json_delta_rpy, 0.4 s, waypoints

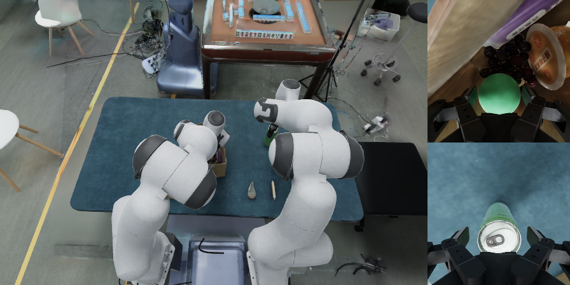R 577 -285 127, 0 0 -100, -89 46 0, 85. L 521 53 80, 26 15 -95, -84 53 -14, 67. Camera -114 -19 1136, 51 3 -86, 6 -100 0

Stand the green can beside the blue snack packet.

{"right": {"position": {"x": -1.0, "y": 0.1, "z": 1.2}}, "left": {"position": {"x": -2.2, "y": -0.1, "z": -0.1}, "rotation": {"roll": 0.1, "pitch": 0.2, "yaw": 0.0}}}
